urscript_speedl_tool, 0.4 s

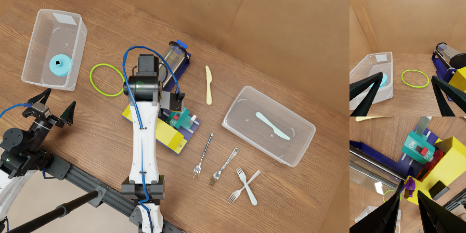R -70 763 167, -1 100 6, -5 6 -100, 36. L -391 773 189, 45 9 89, 89 5 -45, 93. Camera 959, 0 99 16, 100 0 0

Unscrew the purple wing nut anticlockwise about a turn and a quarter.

speedl(in_tool([0.000, 0.004, 0.033, -0.09, 0.00, 0.00]), a=5) # right
rq_move(156) # right
speedl(in_tool([0.000, 0.000, 0.000, 0.00, 0.00, 0.00]), a=5) # left
rq_move(0) # left
